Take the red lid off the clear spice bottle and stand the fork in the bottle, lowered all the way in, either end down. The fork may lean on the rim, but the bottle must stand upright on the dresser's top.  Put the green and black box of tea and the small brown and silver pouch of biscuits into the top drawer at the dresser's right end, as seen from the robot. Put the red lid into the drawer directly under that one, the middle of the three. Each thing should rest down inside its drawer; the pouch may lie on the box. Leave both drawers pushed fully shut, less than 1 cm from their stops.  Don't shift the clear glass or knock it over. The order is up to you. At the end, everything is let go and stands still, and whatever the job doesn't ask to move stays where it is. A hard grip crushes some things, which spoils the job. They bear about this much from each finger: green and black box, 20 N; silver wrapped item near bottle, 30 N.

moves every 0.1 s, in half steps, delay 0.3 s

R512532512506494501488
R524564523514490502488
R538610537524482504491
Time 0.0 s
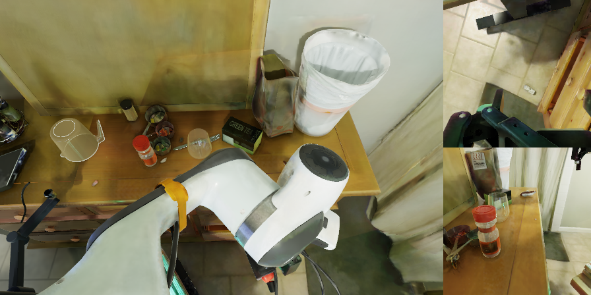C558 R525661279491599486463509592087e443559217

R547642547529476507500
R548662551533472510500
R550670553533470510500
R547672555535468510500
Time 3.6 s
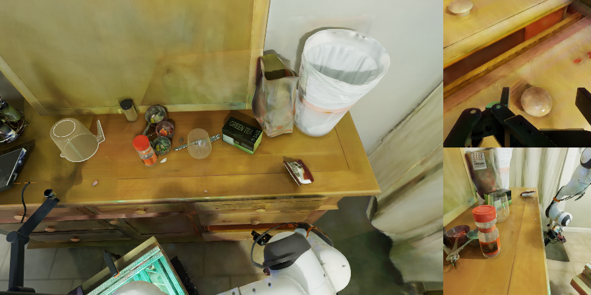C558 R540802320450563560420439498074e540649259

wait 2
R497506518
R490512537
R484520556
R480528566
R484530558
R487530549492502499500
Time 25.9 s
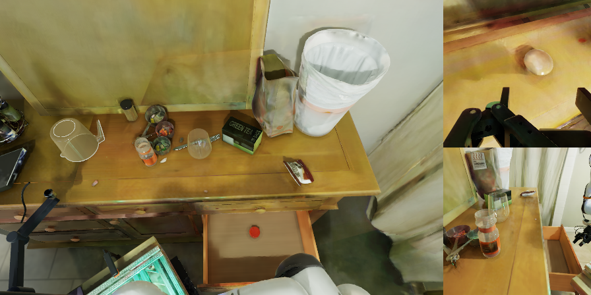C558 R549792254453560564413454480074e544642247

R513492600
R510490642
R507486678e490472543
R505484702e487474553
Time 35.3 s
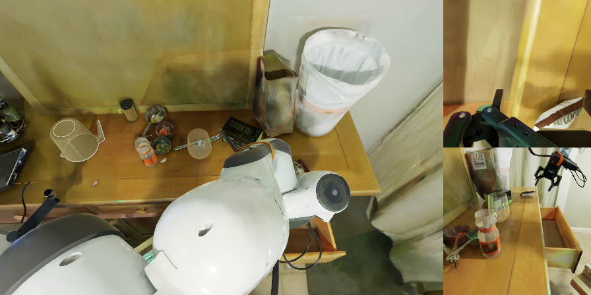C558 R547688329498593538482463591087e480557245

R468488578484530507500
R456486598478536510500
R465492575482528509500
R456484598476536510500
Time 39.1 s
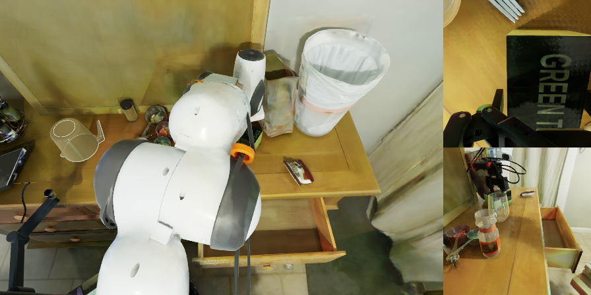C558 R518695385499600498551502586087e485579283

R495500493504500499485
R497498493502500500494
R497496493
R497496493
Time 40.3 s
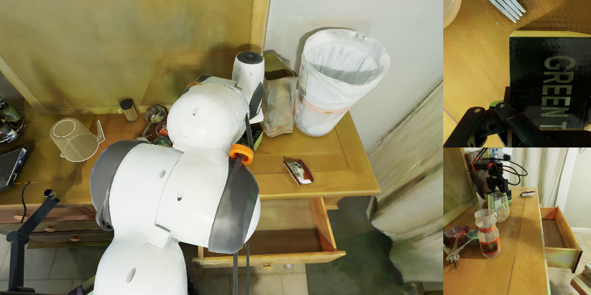C558 R518695385500600500552500585069e484577282

R503476496
R506454491
R506422479
R502400466
R497402459
R491414456
R490448462
R491476472
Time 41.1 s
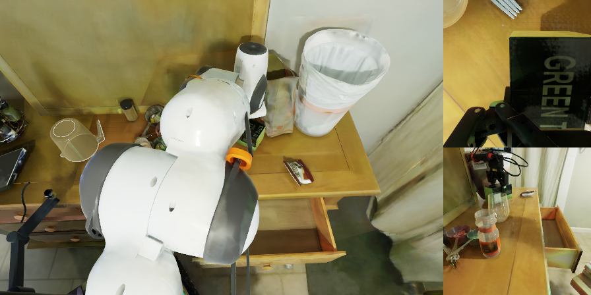C558 R519683383501600501553499585069e483573278

R493498481
R496506487
R497508491
R499504494
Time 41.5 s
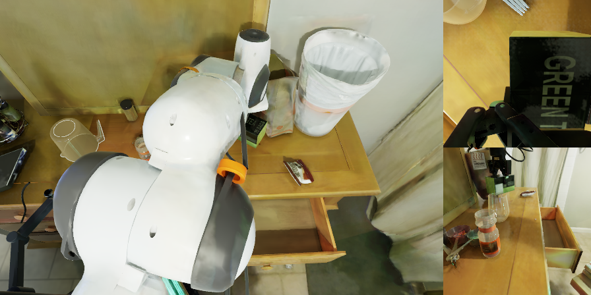C558 R518675380501600501553499584069e481569273

R499502496
hold
hold
hold
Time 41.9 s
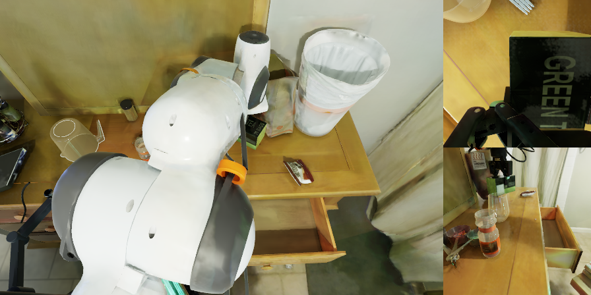C558 R518676379500600500552500585069e481569272

hold
hold
R522496477500492500500
R542492455500482500500
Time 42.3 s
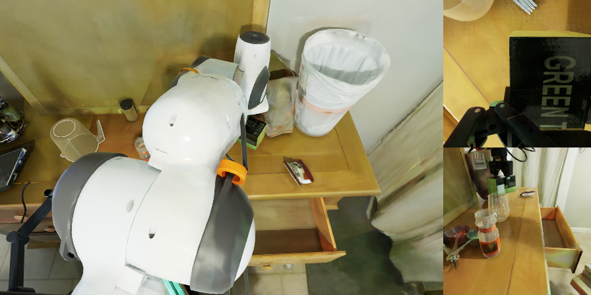C558 R518676378500600500551501586069e481569272

R570488413500470500500
R588484377502460500500
R595480350502454500500
R593478340504450501500
R585478338506448499500
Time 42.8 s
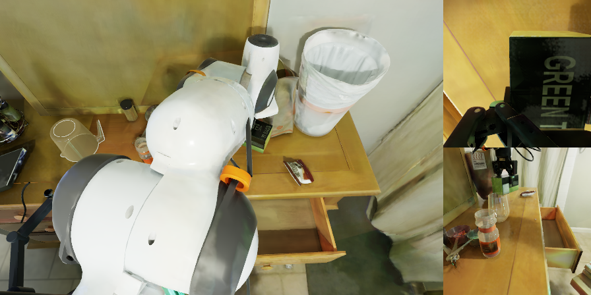C558 R524676372500600498542502591069e482567269

R579480339506446499500
R577488341507444497500
R576496343507442497500
R579520349507438497500
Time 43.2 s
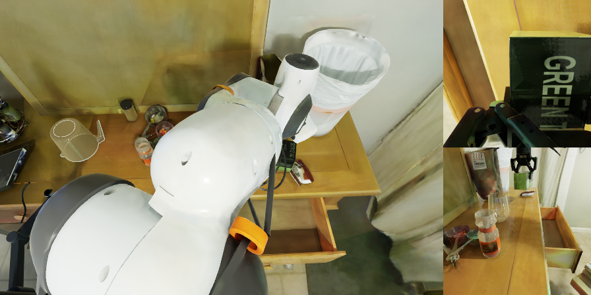C558 R540673349498600497518503598069e483562258

R584540354507434495500
R584578379505432495500
R583608399505432495500
R570638435503438494500
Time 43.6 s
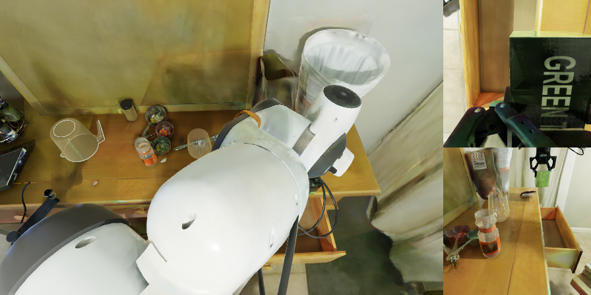C558 R553673325497600498489502599069e481558247

R563662464503444494500
R546674490501460496500
R536678502501474496500
R527676509501486496500
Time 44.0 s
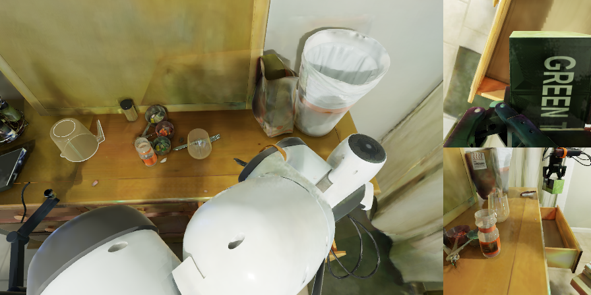C558 R564687309498600499457500590069e486559247

R522670514503492496500
R519666518503496496500
R521662520
R522656524e594604557
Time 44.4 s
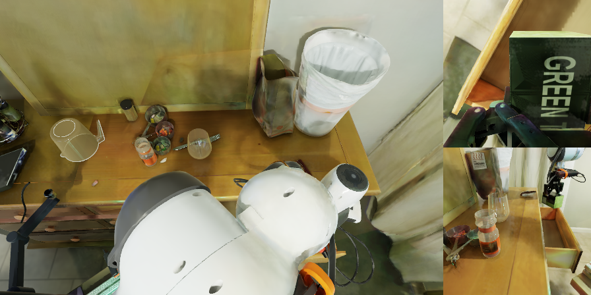C558 R567712306498600499446500584069e497567259

R522652526e591608550
R522636526
R522622526
R520598526
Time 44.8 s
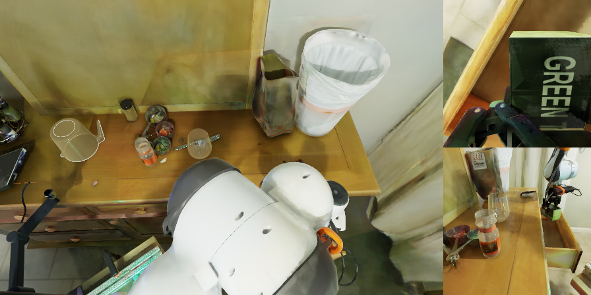C558 R566735306499600498445501583069e507579269

R518580525505500497500
R516552525505500497500
R514532523507500497500
R512516522507500497500
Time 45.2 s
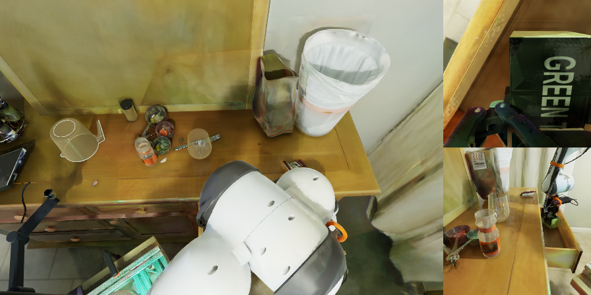C558 R567751306499600497444501583069e515591275

R510510522507500497500
R509508520507500497500
R507508517
R506510513
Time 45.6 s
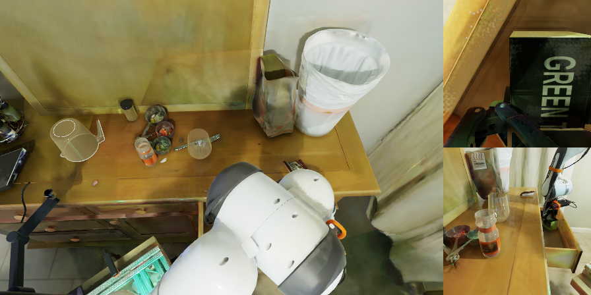C558 R568755307499600497444502583069e517595276

R505508507
R503506505
hold
hold
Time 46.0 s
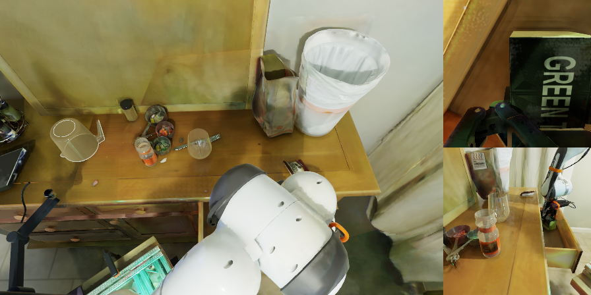C558 R569756309500600500444500583069e518595275

hold
hold
hold
hold
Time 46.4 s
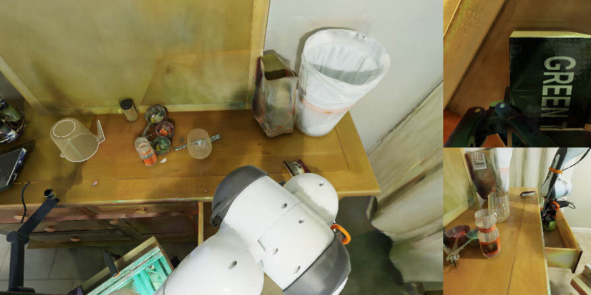C558 R569756309500600501444500583069e519596275

hold
hold
hold
hold
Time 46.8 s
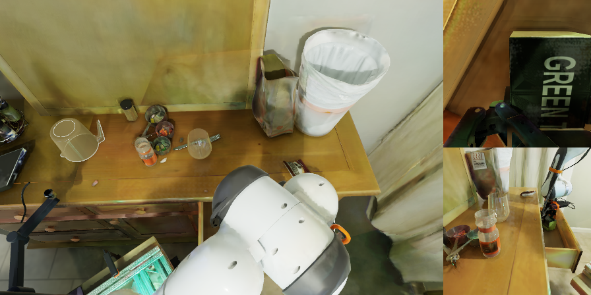C558 R569756309500600501444500583069e519596275

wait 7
R499498496
R499498496
R499498496498500500516
R499498496498500500516
R499466496498500500513
R499432496500500502505
R495386493
R490352488
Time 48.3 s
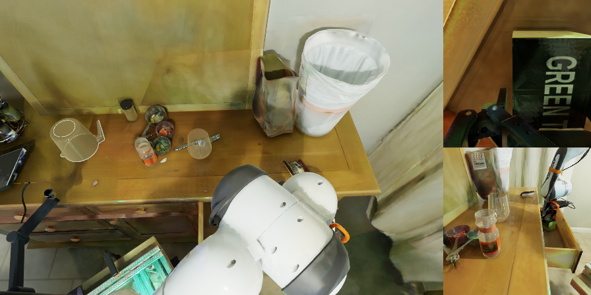C558 R570756309501600500444500583085e518594275

R486328485
R480318484
R480314486497484504500
R480312486497468504500
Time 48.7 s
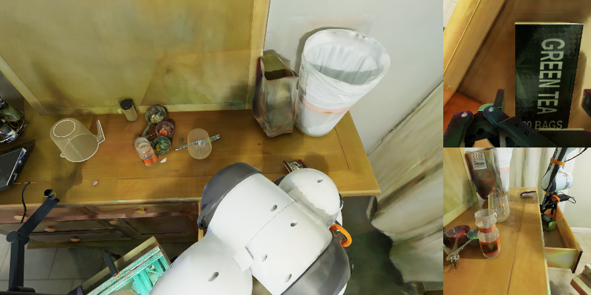C558 R572743310501600501444500583085e514587272

R484318499497440504500
R488326512497416504500
R491346539497402504500
R493362564497394504500
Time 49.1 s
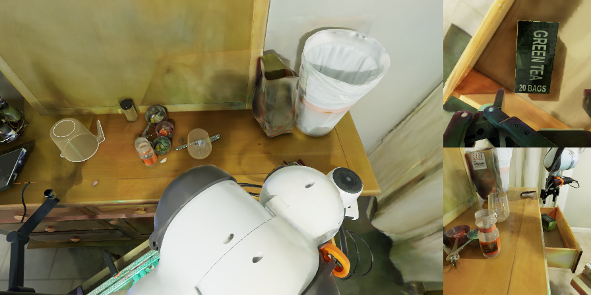C558 R572713310501600500435501576085e501570260

R495386601495392503500
R498406626495390503500
R498436648495390503500
R500460660495390505500
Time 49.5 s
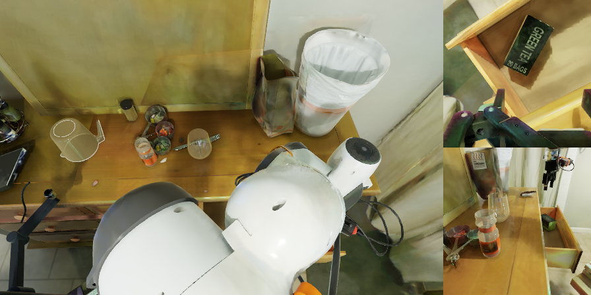C558 R570692316501600499410502543085e493563253

R503494647495404505500
R506520629495420505500
R513530588497446506500
R515526551497468506500
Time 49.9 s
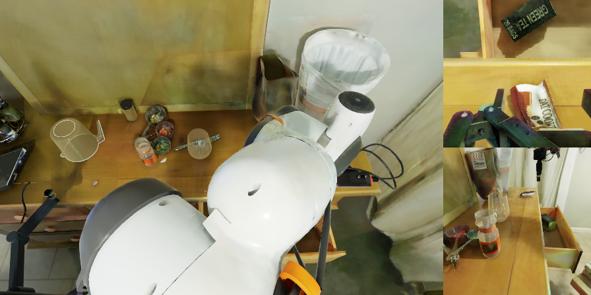C558 R567680335503600498400503492085e492564256

R518516527499482506500
R513506517499488504500
R512502514499490504500
R510502512499490504500
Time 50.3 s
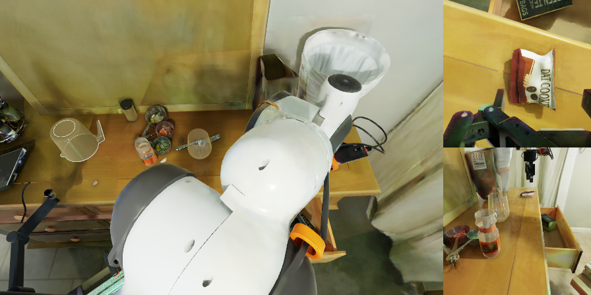C558 R567682346503600497405502469085e496568263

R508504512499492504500
R505506509
R501506506
R499504504
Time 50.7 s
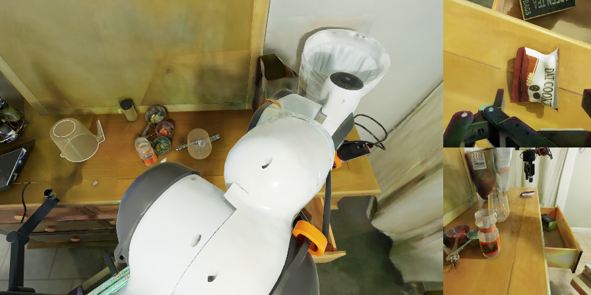C558 R568682347503600496406501465085e497569264

hold
R496498501
R496496499
R496498499
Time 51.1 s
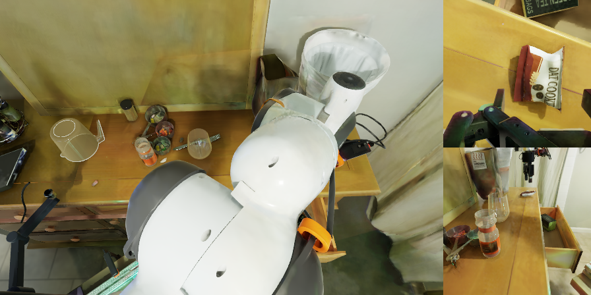C558 R569683349502600496407500464085e498571265

R496498497
R496498497
R496498497
R496498497
R496498497
R496498497
R498498498
R498498498
R498498498
R498498498
R498498498
R499500496
R498500498
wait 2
R497526495
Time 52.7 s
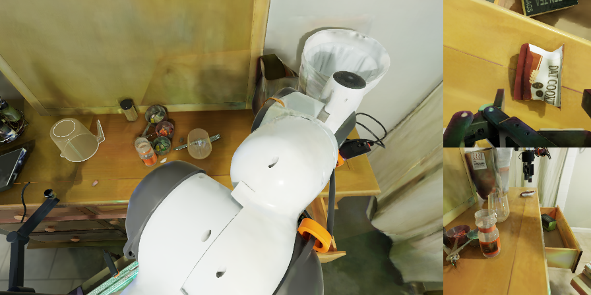C558 R569683349501600496407500464085e498571265

R497552495500498500500
R499576496502496500500
R506592501502494498500
R511600506503492496500
R515602509503492496500
R517586509503492496500
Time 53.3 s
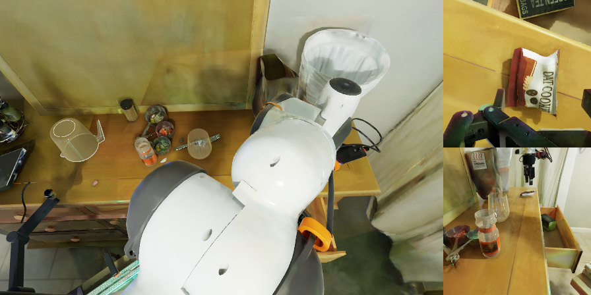C558 R567690347500600495407498463085e499572266

R519572509503492496500
R521546510503494494500
R521528510503494494500
R519516509501494494500
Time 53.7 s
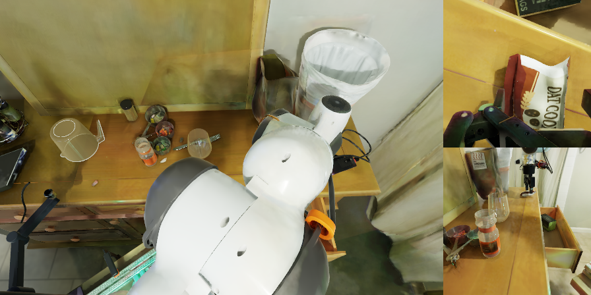C558 R566702346499600496408497462085e502575268

R519512507501494494500
R519512509501494494477
R519512509501494494477
R515512507501496494480
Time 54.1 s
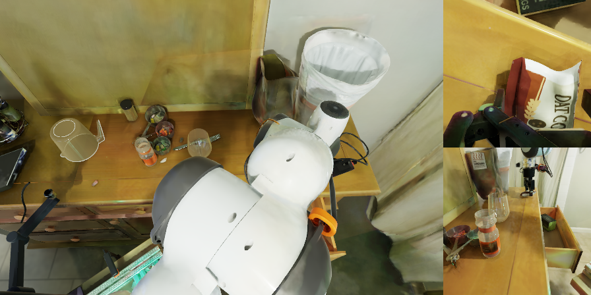C558 R566704346499600496408497462085e503576269

R511510506501498496489
R508484503
R506460503
R495426493
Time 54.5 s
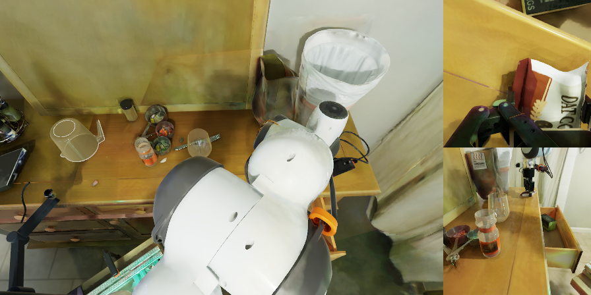C558 R567704347501600497408500460063e504577269

R483396483
R469390470
R458394462
R458426464
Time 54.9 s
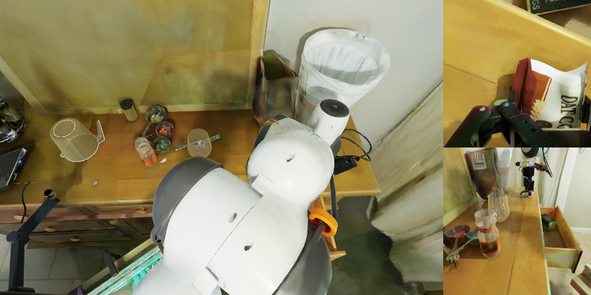C558 R569701348502600498409501460062e503576269

R458454470497500506500
R463476477499500506500
R468486484499502506500
R472488487499502506500
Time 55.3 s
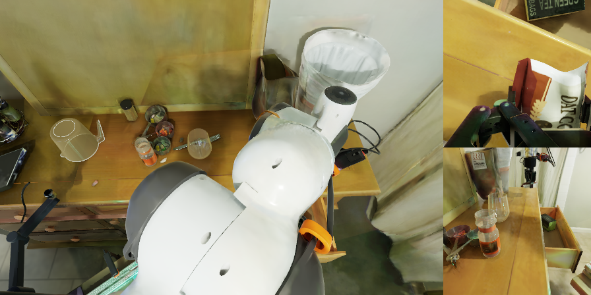C558 R568688345504600497409503459062e498570264

R473484489499502506500
R477484492
R483484495
R490490496
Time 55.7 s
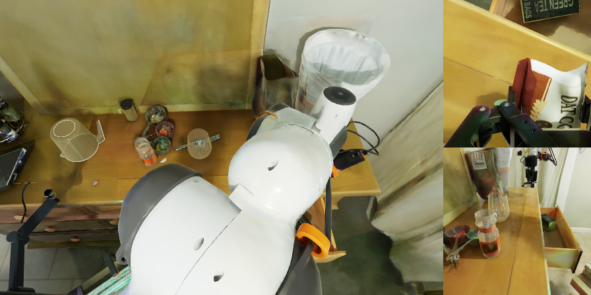C558 R566689344503600497409501459062e497569263

R496496497
hold
R504506501
R504504501
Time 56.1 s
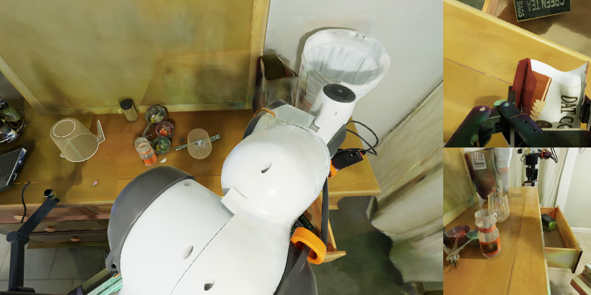C558 R564686343502600497408500460062e496568262

R504504503
R504504503
R503504505
R503504505
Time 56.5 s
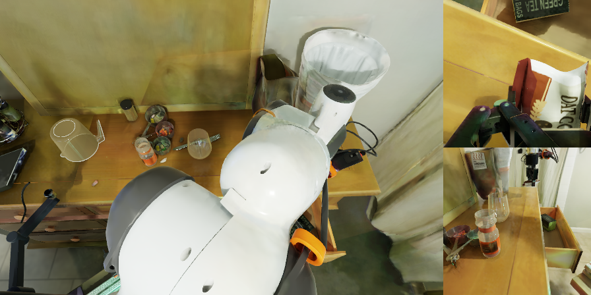C558 R563686343501600496408500460062e495567261

R503504505
R503504505
R503502505
R503502505
R503500505
R505500505
R505500505
R505500505
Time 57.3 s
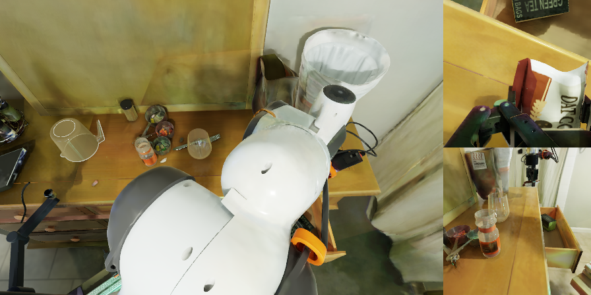C558 R563687343501600496408499460062e496568261

R504500503
hold
hold
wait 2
R488496474500516502500
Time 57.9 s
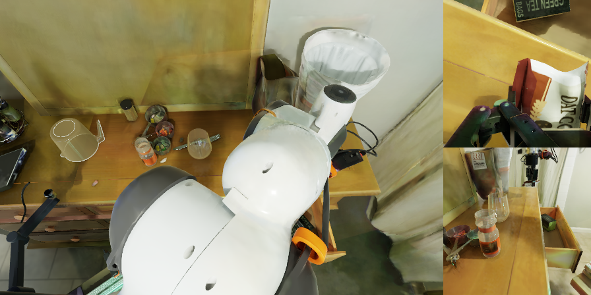C558 R564687343501600497408500460062e495567261

R477492447500534502500
R438496412497562504500
R399496381495582505500
R365500367495594505500
R346502361495598505500
R345516365495600503500
R350528372495602503500
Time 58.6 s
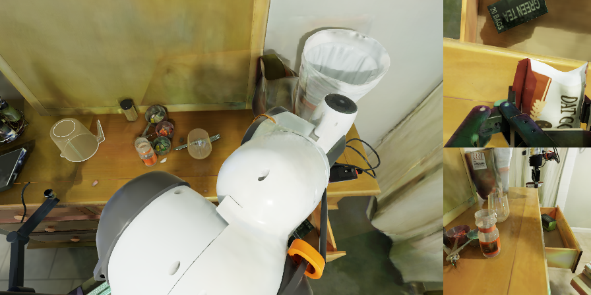C558 R558688335496600495401495486062e493565258

R368556384496604501500
R385580393496604501500
R414612414496592501500
R437634432496580501500
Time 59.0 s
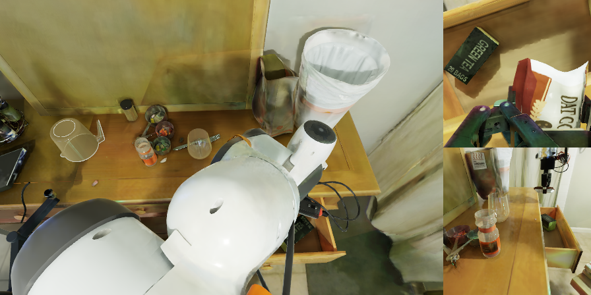C558 R536694317488599495409491540062e483559248

R461650455496556501500
R479660472496536501500
R488662486498522502500
R493662495498514502500
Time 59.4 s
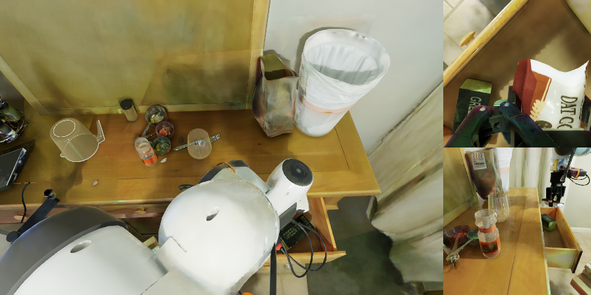C558 R527708307486599499429491570062e482559248

R495654505498508502500
R500648514
R503642517
R503640517
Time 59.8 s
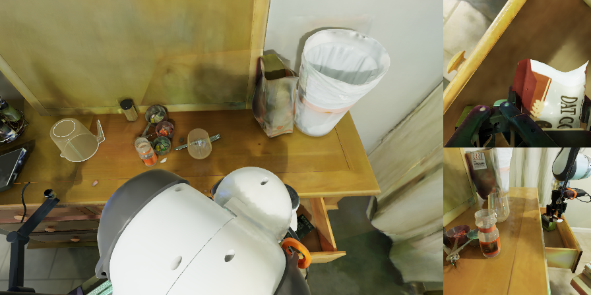C558 R524731304486599500437491578062e496568261

R504628513
R505616509
R503592507
R504574503
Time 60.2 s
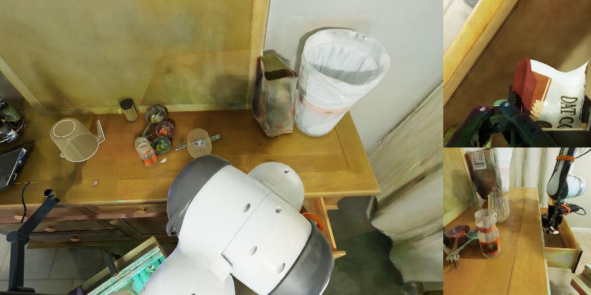C558 R524751306486599500438491578062e508583273

R504544501
R504522501
R502508498
R503502496
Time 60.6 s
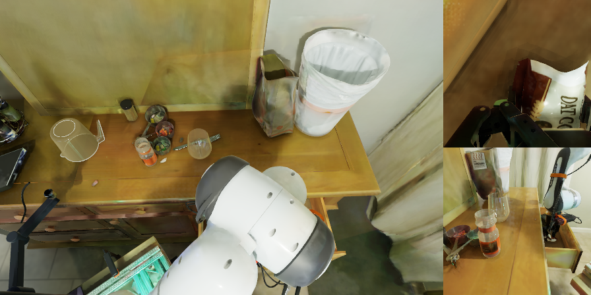C558 R524765307485599500438491578062e514595280

R501502494
R499500492
R499500492
R499500494
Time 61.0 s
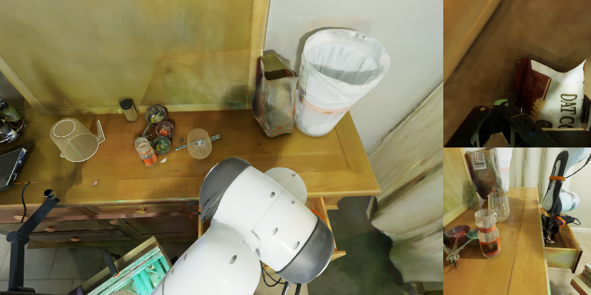C558 R524766308485599500439491578062e515598281

R499500494
R497500493
R497500493
R497500493
R497500495
R497500495
R497500495
R497500495
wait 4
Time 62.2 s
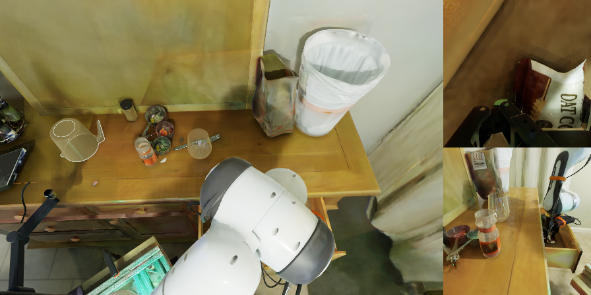C558 R524766307486599500439491578062e515598280

hold
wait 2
R502500502500500500523
R502500502500500500523
R502468502500500498520
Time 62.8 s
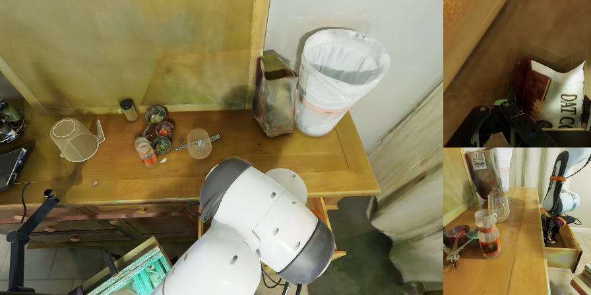C558 R524767307485599500439491578062e516598280

R504436503500500498511
R505390497
R502350490
R501320480500502502460
